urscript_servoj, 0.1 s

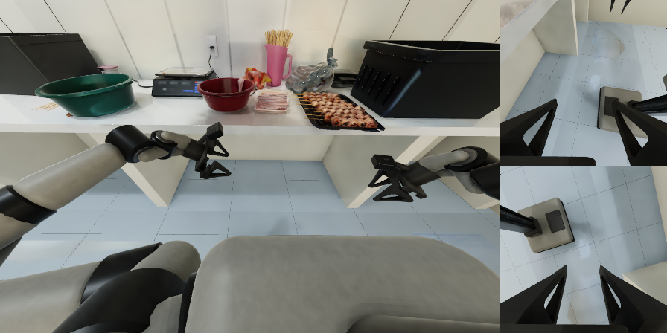R joints 60 72 94 -137 26 30 -97, 323 -346 -61, 11 36 -93, 95 -31 -1, 53. L joints 51 97 81 -138 73 26 -57, 402 139 -13, 14 -77 -62, -99 -16 -1, 89. Torso joints 481. Base. Camera 64 62 315, 70 -1 -71, 0 -100 1
servoj([1.0396, 1.2632, 1.6432, -2.3857, 0.4587, 0.5219, -1.6932]) # right
rq_move(105) # right
servoj([0.8859, 1.6942, 1.4151, -2.4050, 1.2733, 0.4568, -1.0016]) # left
rq_move(3) # left
set_torso([0.481])
set_base([0.000, 0.000, 0.0000])

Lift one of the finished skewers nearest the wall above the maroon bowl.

rq_move(103) # right
servoj([0.8864, 1.6947, 1.4186, -2.4031, 1.2743, 0.4568, -1.0016]) # left
set_torso([0.495])
set_base([0.000, 0.000, 0.0004])
